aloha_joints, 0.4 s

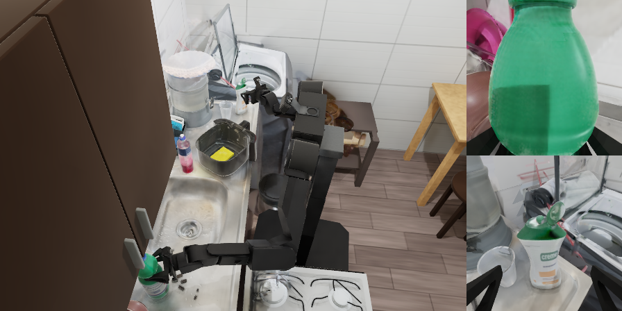R joints 8 36 5 -129 4 -60 64, 439 -433 325, 72 -62 -30, -65 -76 0, 99. L joints 5 -47 20 80 42 7 -17, 569 661 331, 88 46 -10, 47 -88 3, 60. Torso joints 12. Base. Camera 156 1113 1470, 16 -67 -73, -97 -24 0
[0.080, -0.819, 0.343, 1.398, 0.740, 0.123, -0.300, 0.60, 0.142, 0.634, 0.091, -2.260, 0.071, -1.053, 1.110, 0.99, 0.012, 0.000, 0.000, 0.000]

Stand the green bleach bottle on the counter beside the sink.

[0.089, -0.820, 0.321, 1.345, 0.723, 0.117, -0.272, 0.21, 0.142, 0.634, 0.091, -2.260, 0.071, -1.053, 1.110, 0.99, 0.012, 0.000, 0.000, 0.000]
